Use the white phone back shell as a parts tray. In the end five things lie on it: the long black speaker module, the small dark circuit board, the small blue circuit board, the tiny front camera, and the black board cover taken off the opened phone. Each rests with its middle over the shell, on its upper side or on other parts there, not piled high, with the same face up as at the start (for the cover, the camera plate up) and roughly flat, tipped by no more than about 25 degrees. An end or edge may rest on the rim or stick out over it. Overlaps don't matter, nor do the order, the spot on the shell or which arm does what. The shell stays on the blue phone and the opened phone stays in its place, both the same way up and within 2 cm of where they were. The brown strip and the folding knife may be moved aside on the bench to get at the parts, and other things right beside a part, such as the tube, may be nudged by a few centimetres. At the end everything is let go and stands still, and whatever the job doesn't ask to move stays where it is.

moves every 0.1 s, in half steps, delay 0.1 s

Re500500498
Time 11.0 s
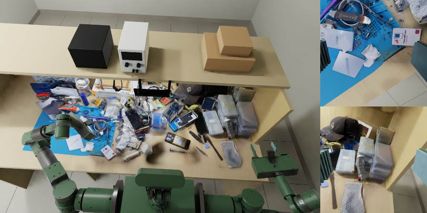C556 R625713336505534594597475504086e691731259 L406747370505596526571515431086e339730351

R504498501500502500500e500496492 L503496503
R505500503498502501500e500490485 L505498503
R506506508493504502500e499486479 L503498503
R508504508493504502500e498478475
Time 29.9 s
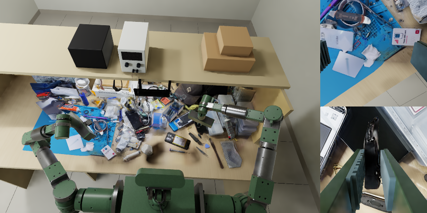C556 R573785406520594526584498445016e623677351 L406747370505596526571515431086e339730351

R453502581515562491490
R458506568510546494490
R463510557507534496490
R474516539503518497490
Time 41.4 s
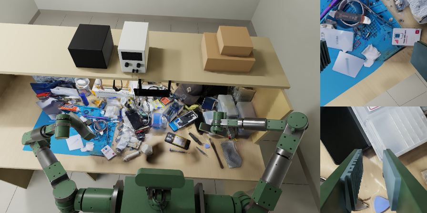C556 R590782388513589544596501470021e641666335 L406747370505596526571515431086e339730351

R535486451
R519494474
R503498495
hold
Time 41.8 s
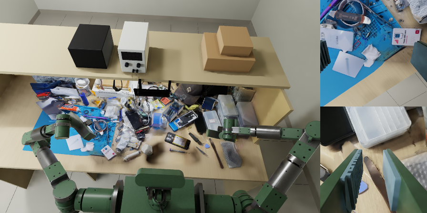C556 R595779380510588546597501477021e651664325 L406747370505596526571515431086e339731351

hold
L500504500e499504498
L497510497497500497500e492510490
L493518494493500494500e483518479
L490526491490500491500e475526469
L488532489488500489500e470534457
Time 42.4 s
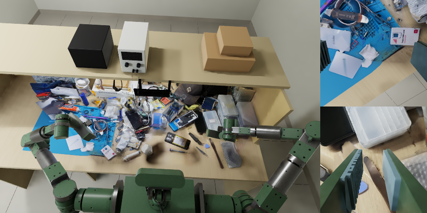C556 R595779380510588546597501477021e651664325 L405750370508597524571511430086e337733348

L485536488487500486500e464534448
L481540485487500484500e456534435
L475542483487498484500e455532427
L471542484487498486500e455522418
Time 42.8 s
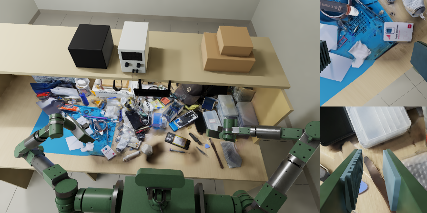C556 R595779380510588546597501477021e651664325 L402757367519597515571497430086e329740336

L469540484489498487500e454510414
L465536485493498488500e455500408
L464532487494498490500e459486409
L464526489498500493500e462470414
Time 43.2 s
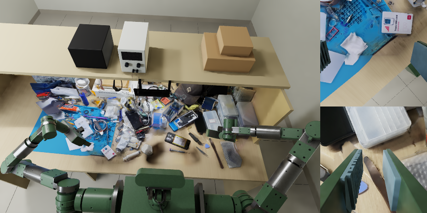C556 R595779380510588546597501477021e651664325 L395765364529595509570485431086e319741318

L465522493501504496500e467456419
L468518496502506500500e473440433
L475512500503510503500e480428448
L484510506505514503500e488422464
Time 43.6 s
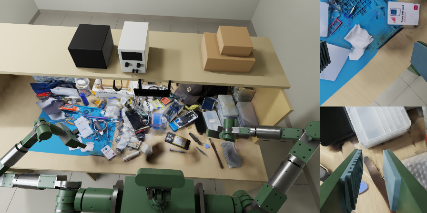C556 R595779380510588546597501477021e651664325 L389768363532594510567485427086e313731302

L493508511507518506500e496416483
L509510513506524508500e503416503
L525512517505530505500e509418523
L538510520507532504500e516422535
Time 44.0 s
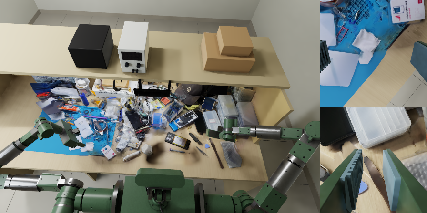C556 R595779380510588546597501477021e651664325 L389769366531595511554492416086e312715299

L554516516505534503500e521436547
L567518513506536501500e526446560
L577526507505538497500e529460565
L585526505503538495500e532472570
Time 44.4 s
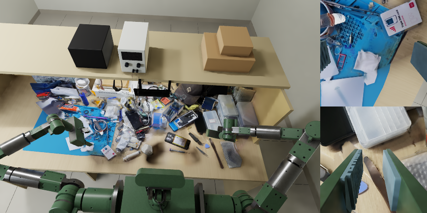C556 R595779380510588546597501477021e651664325 L402772370533594508530497405086e317701309

L589526498502536492500e533484572
L589526490501534490500e533494566
L584524486501530490500e532500562
L577522482501526490500e529506555
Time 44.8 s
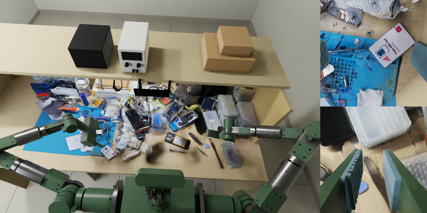C556 R595779380510588546597501477021e651664325 L421777370540592500503499400086e323698323

L568516482499522489500e525510548
L556514483499518489500e521512538
L540510487500512492500e514510526
L522506493499508496500e508506517
